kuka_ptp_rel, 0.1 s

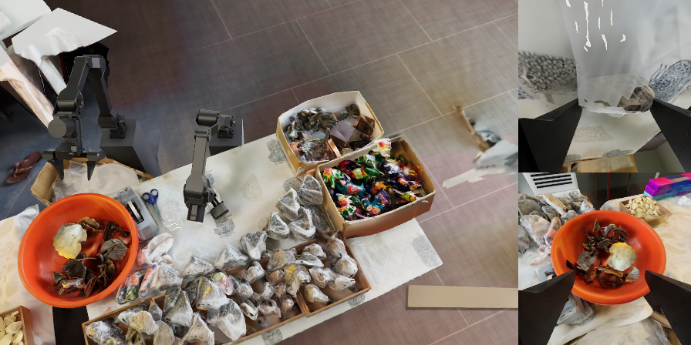R joints -1 70 74 -44 1 0, 354 -237 278, 77 -3 -64, -2 -100 1, 85. L joints -9 122 93 -80 -8 46, 323 201 35, -30 19 -93, -81 -57 15, 74. Camera 1001 381 1558, -46 0 -89, 0 100 -1

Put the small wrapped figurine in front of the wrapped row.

L: GRIP(33.0)
